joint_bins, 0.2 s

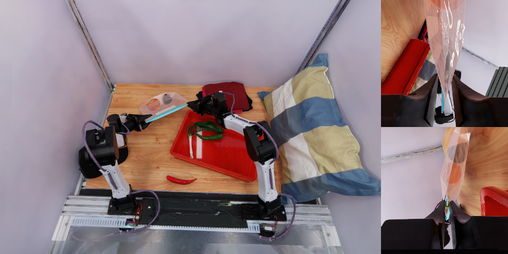R joints 26 127 87 21 -20 87, 510 49 145, 64 70 -31, -26 -18 -95, 7. L joints 16 110 43 48 54 -100, 427 259 124, 75 -63 -20, 42 22 88, 22. Camera -166 32 995, 53 1 -85, 3 -100 1

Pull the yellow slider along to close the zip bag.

133 128 128 128 133 130 0 128 128 128 128 128 128 0
